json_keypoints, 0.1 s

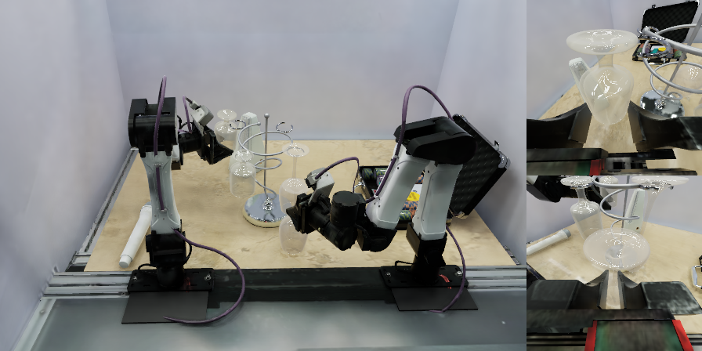R 126 6 127, 85 52 -2, 52 -85 2, 20. L 394 190 171, 46 -89 -1, -88 -45 -16, 67. Camera -726 118 761, 85 -3 -53, -3 -100 1
{"right": {"points": [24.2, -56.5, 129.2, 115.9, 23.4, 127.0, 136.9, -10.6, 127.8]}, "left": {"points": [338.8, 296.5, 172.9, 355.9, 170.4, 164.1, 432.0, 209.6, 178.1]}}

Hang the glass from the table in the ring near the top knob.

{"right": {"points": [23.7, -54.7, 130.8, 116.6, 23.5, 129.2, 136.0, -8.5, 129.9]}, "left": {"points": [337.7, 296.5, 174.4, 360.1, 172.9, 166.9, 426.2, 207.2, 179.5]}}
